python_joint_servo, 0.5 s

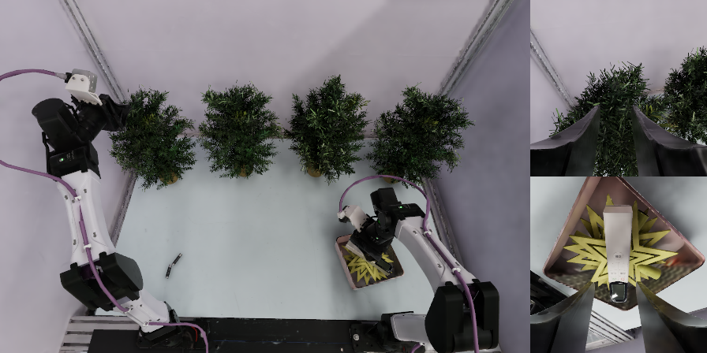R joints 6 82 57 -59 -9 -46, 231 -279 93, 9 17 -98, 80 -60 -4, 51. L joints 24 99 109 -16 37 3, 490 426 434, 98 -21 -7, -21 -98 0, 37. Camera -82 33 980, 55 2 -84, 2 -100 -1
right.servo_j([0.108, 1.429, 1.000, -1.035, -0.163, -0.810])
right.gripper.move(0.051)
left.servo_j([0.425, 1.724, 1.907, -0.280, 0.640, 0.060])
left.gripper.move(0.037)

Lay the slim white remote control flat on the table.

right.servo_j([0.113, 1.484, 0.896, -0.906, -0.116, -0.812])
left.servo_j([0.425, 1.724, 1.907, -0.283, 0.640, 0.060])
left.gripper.move(0.035)
